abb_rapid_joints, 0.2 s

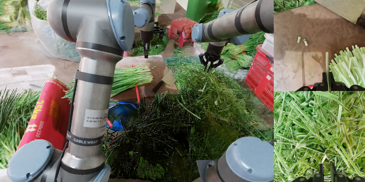R joints -86 -108 -104 -58 90 38, 570 -400 96, -1 0 -100, -57 -82 0, 15. L joints -107 -129 -67 -74 89 78, 669 -49 128, 0 -2 -100, -99 11 0, 7. Camera -188 23 658, 72 -1 -69, -1 -100 0
T_ROB_R: MoveAbsJ [-86.2,-108.3,-104.2,-57.9,90.2,38.4], vmax, fine, tool0;
T_ROB_R: g_MoveTo 15.0;
T_ROB_L: MoveAbsJ [-107.5,-128.8,-67.0,-74.0,89.2,78.4], vmax, fine, tool0;
T_ROB_L: g_MoveTo 6.8;

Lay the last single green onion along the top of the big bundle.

T_ROB_R: g_MoveTo 14.7;
T_ROB_L: MoveAbsJ [-99.3,-119.3,-87.9,-62.0,86.8,76.1], vmax, fine, tool0;
T_ROB_L: g_MoveTo 6.2;
